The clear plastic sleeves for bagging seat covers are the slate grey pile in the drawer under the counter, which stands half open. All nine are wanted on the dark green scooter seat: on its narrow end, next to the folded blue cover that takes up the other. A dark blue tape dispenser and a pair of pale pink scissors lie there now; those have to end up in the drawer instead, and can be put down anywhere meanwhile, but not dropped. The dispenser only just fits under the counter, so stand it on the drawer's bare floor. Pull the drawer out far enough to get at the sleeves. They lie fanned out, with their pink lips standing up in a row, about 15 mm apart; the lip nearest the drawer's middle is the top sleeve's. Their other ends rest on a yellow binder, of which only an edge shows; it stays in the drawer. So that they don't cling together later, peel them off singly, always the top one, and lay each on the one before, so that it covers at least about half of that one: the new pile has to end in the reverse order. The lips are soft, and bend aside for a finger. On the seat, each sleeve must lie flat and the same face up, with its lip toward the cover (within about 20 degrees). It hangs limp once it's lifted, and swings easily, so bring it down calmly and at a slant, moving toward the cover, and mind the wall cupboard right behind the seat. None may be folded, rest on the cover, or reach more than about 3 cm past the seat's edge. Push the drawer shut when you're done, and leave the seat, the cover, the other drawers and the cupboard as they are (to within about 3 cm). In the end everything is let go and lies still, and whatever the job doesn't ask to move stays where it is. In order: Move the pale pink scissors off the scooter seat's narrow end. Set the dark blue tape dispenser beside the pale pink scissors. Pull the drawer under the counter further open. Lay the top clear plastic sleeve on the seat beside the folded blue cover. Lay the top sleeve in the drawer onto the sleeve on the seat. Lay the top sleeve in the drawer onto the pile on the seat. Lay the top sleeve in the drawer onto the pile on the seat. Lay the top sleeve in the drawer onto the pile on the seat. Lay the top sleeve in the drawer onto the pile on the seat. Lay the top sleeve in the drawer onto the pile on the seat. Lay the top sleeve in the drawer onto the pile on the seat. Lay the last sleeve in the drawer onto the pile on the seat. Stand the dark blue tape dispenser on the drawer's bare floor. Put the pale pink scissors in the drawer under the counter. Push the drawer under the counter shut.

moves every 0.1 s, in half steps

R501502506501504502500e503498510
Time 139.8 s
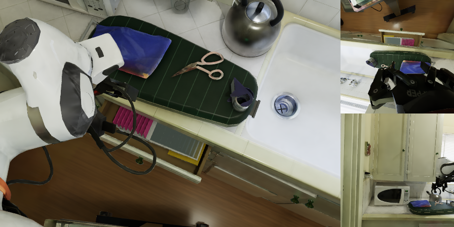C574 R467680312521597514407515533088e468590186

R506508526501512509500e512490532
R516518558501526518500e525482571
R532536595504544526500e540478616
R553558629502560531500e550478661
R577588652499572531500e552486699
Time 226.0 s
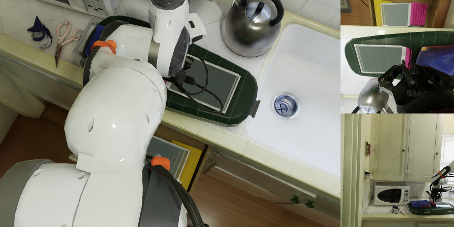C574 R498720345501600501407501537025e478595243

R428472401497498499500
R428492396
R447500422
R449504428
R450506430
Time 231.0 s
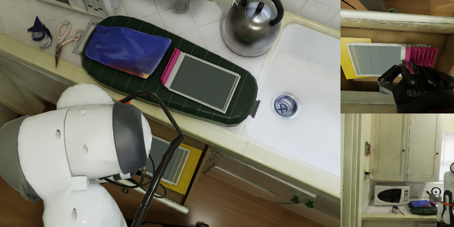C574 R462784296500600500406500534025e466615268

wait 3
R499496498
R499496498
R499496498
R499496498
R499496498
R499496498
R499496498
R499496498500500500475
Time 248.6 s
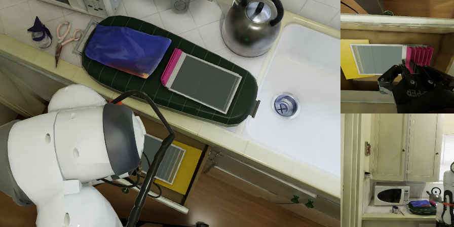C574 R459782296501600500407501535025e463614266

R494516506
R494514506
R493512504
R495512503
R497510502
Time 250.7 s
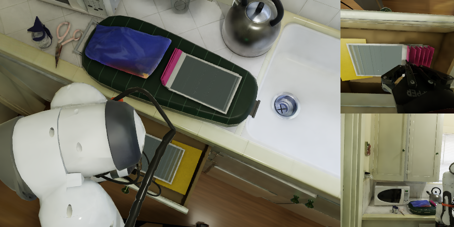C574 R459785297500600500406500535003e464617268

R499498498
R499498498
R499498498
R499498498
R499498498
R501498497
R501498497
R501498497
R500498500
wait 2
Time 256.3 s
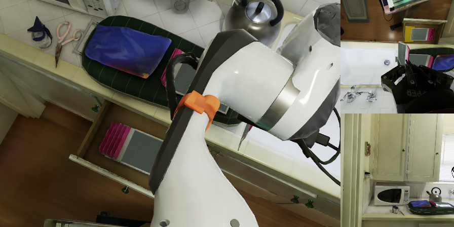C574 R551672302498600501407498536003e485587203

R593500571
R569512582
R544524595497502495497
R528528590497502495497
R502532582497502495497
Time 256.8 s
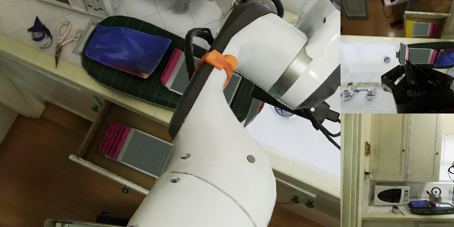C574 R556676314497600501407497536003e487588217

R480534569497502495497
R461534564499504494497
R449538560499506494497
R445546556501506495497
R444554551500506496497
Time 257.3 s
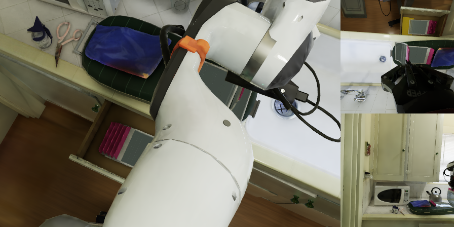C574 R545683324498600500406498534003e487589222

R447558548500506496497
R447562545500508496497
R448564546501508495497
R467548538501508495497
R466550536500508496497
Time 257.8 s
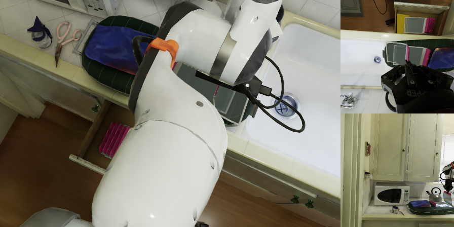C574 R532693329498600500406499534003e485590226

R464552537501506497497
R457562541501506497497
R468552537500506496497
R465556539500506496497
R462558541501506495497
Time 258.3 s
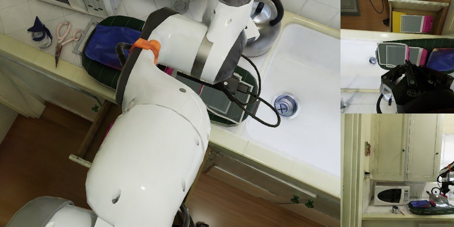C574 R523702334498600499406499534003e484591230

R455566545502506496497
R467554538501506497497
R465558539500506496497
R462560541500508496497
R455564542500506496497
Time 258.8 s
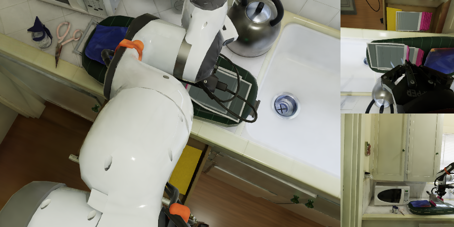C574 R513711338499600500406499534003e482592236

R462556538501506497497
R467552535501506497497
R474546534501506497497
R479542531501506497497
R481538530501506497497
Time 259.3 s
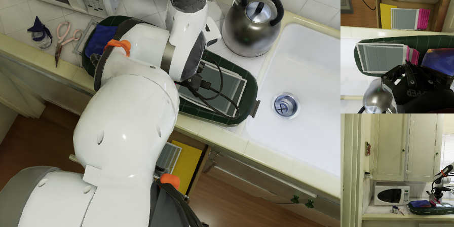C574 R506718342498600500406499535003e480594241

R485534530501506497497
R490530527500506496497
R492526526500506496497
R494524525500506496497
R495524526501506497497
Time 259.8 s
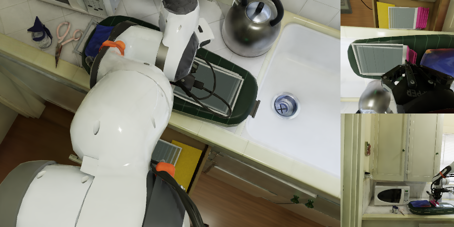C574 R502722343499600500406499535003e479595243

R493524527
R496522525
R500520523
R504516523
R506514522
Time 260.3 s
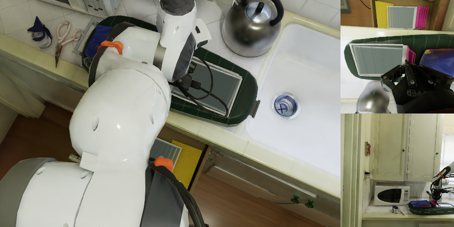C574 R501723344498600500406499535003e479596244

R506512522
R506512522
R505512520
R505510516
R504506511
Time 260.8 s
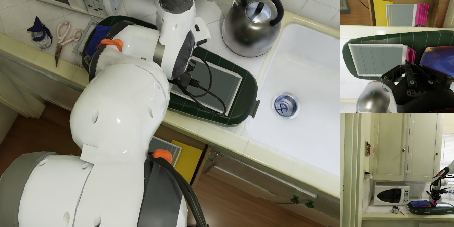C574 R501725346499600500407499537003e479597246

R505502504
R504498500
R505496497
R504496495
R502496496
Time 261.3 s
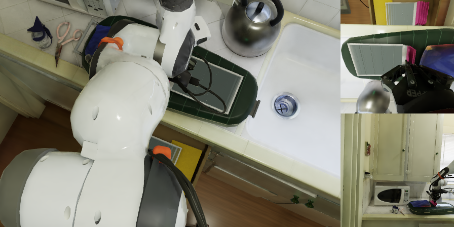C574 R501725347500600500407500537003e478598247

R501498495
R501498495
R500498496
R500498496
R500498496
R500496496500498500522
R500496496500498500522
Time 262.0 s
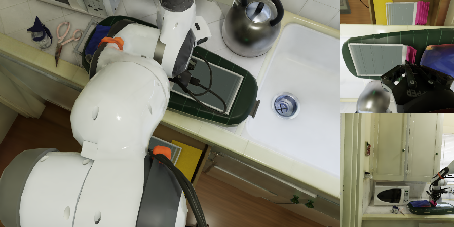C574 R502725347500600500407500538009e478598247

R498476492500498500520
R494458490500498500511
R475446469
R457444446
R449450433496498498500
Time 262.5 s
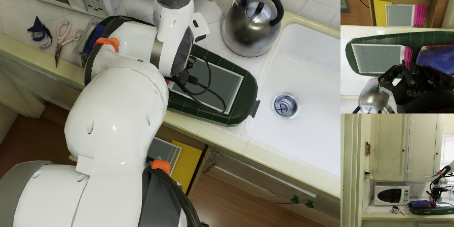C574 R499719345499600502407499537025e478595242

R440470422
R434488416
R429502412497500495500
R447506429
R444506433
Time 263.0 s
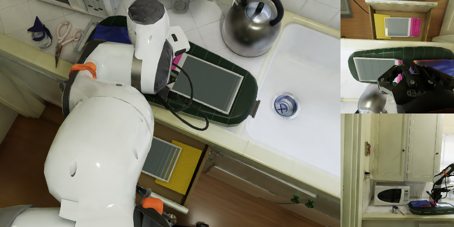C574 R487717333500600499407501536025e478591231

R443506434
R437506428502500496500
R449504442
R447504441504500495500
R445506437504500495500
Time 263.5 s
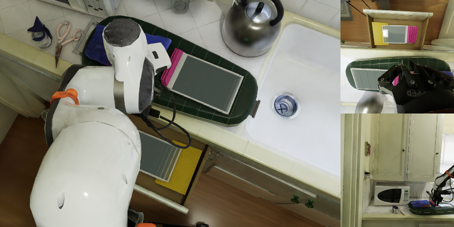C574 R477719322501600499406501535025e477589223

R439510431503500494500
R450508443504500495500
R450514443504500495500
R452524442504500495500
R447532438503500494500
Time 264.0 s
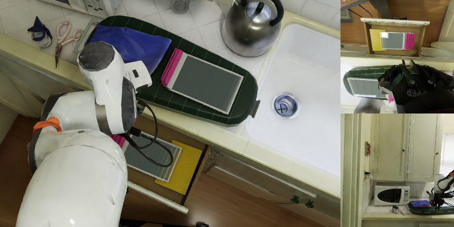C574 R466723312503600500406503534025e477587217

R457526451503500494500
R460538456
R465550460503500498500
R464566458
R472558468
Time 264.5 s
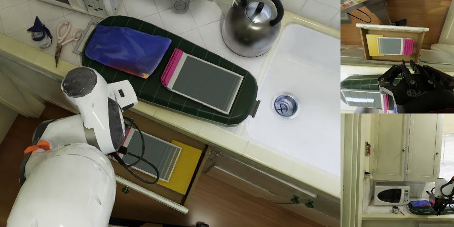C574 R459731303503600501406503534025e476588217

R477570476500502500500
R483582487
R487596489499502503500
R488582491
R487588494
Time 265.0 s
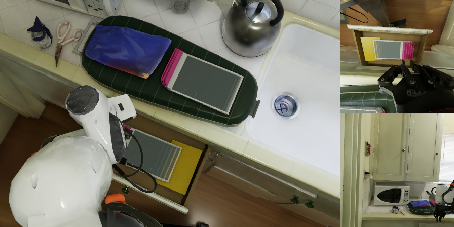C574 R457744299502600501406502534025e472590228

R487592498
R487602498498500504500
R488586500
R489592502
R492596507
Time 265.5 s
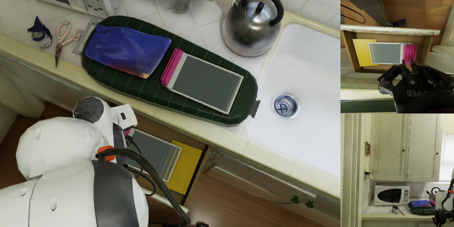C574 R456758297501600501406501535025e467596242

R494594510
R494600510
R494598510
R492592510
R492570510
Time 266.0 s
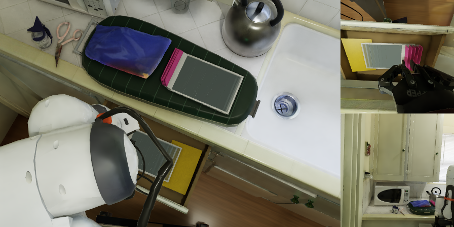C574 R456772297502600500406502534025e463605256

R492560510
R492552510
R492546510
R491544508
R490540506
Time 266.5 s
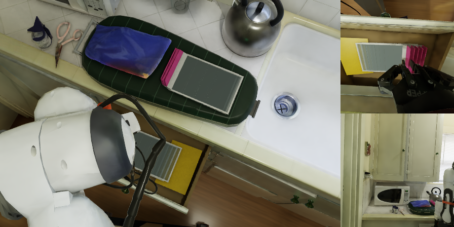C574 R456779298502600500406502534025e461611263

R490538506
R490536506
R491534505
R490532503
R490526503
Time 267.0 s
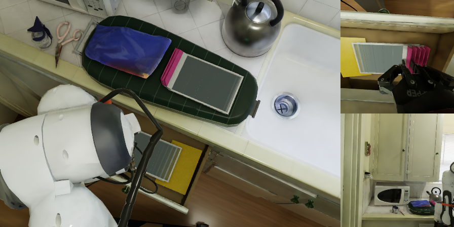C574 R456783298502600500406502534025e460615266

R490520503
R489516504
R489514504
R492512502
R497508502
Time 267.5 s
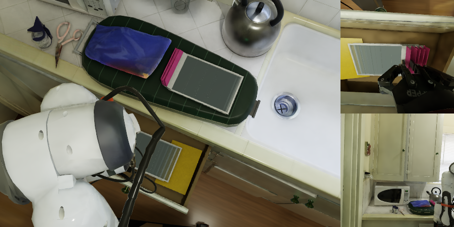C574 R455785298501600500406501534025e460617267

R498506501
hold
hold
hold
hold
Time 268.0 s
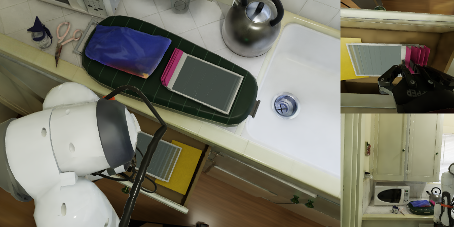C574 R455785298501600500406501534025e461618268

hold
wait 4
R502496499501500502475
R502496499501500502475
R501498497498500501477
R502498496498500501487
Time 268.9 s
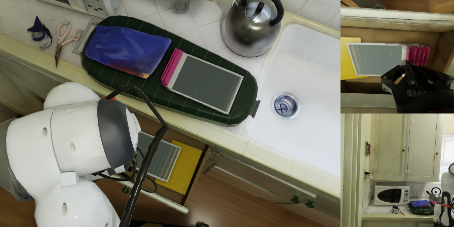C574 R455785299500600500406500534004e461618268

R500498496
R500498496
R500498496
R500498496
R500498496
R500498496
R501498497
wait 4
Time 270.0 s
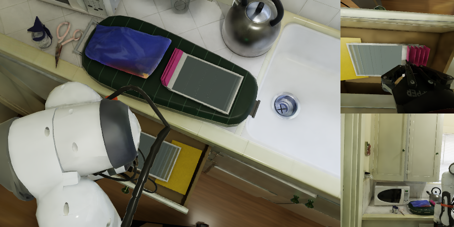C574 R455785298500600500406500534003e462617268

hold
hold
hold
hold
R503480498
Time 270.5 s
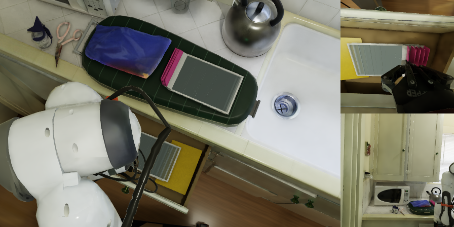C574 R455785298500600499406500534003e462616267

R508462498
R521422492
R532390488
R545370485
R552360481
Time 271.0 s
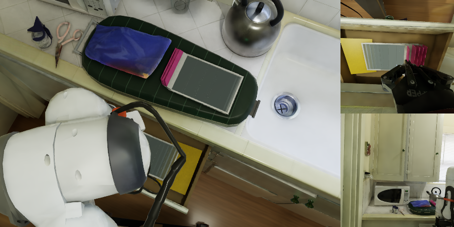C574 R460772297500600498406501535003e467606257

R555358479
R557362478
R555364479
R555366479505500501497
R552366481505502501497
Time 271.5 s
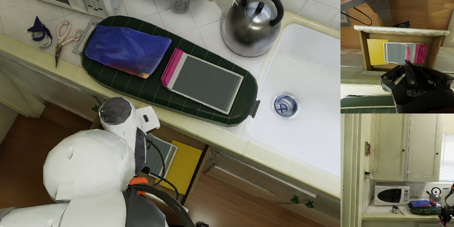C574 R472750293501600497406502534003e475591230

R550366482505502501497
R548366483508502502497
R549366485508502502497
R550366487509502504497
R549366489509500504497
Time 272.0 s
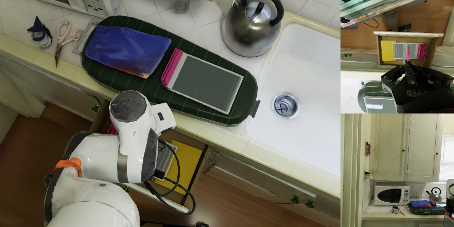C574 R483728288501600496407503536003e476587200

R551366491509500504497
R553368492508500502497
R555366495508498502497
R556366500508498502497
R556366504508498502497
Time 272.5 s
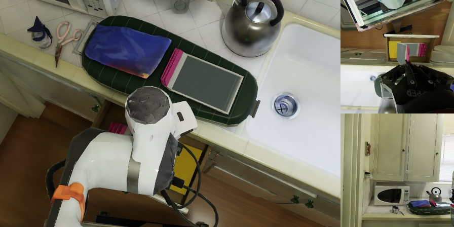C574 R494706283501600497407502537003e474593176

R556366504506498503497
R561368508506498503497
R566370514506498503497
R579380523506498503497
R587388530
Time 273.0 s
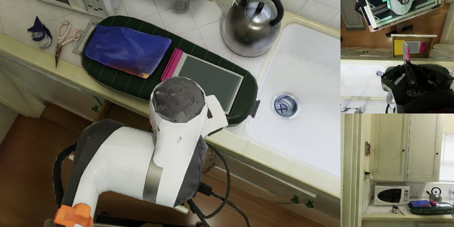C574 R506685280501600499407501538003e472597167

R592408541
R591424549
R578444554
R580458562
R586466568
